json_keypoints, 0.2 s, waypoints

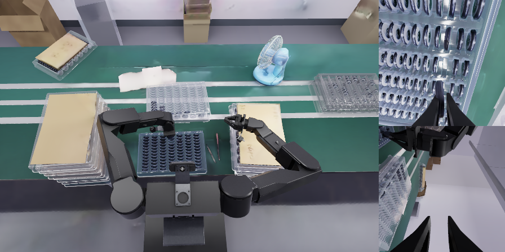R 427 -241 307, 29 96 -1, -9 3 100, 20. L 429 75 126, -9 -1 -100, 99 12 -9, 8. Camera -145 -7 1360, 46 -3 -89, -4 -100 1
{"right": {"points": [392.3, -356.0, 307.7, 429.1, -242.0, 286.8, 425.7, -240.6, 326.6]}, "left": {"points": [440.3, 75.5, 245.2, 443.3, 76.4, 124.4, 415.6, 73.1, 126.9]}}

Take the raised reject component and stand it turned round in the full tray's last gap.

{"right": {"points": [392.2, -355.8, 307.6, 429.0, -241.8, 286.0, 425.4, -240.3, 327.0]}, "left": {"points": [421.6, 64.9, 230.3, 432.9, 74.4, 110.7, 410.6, 73.7, 110.6]}}
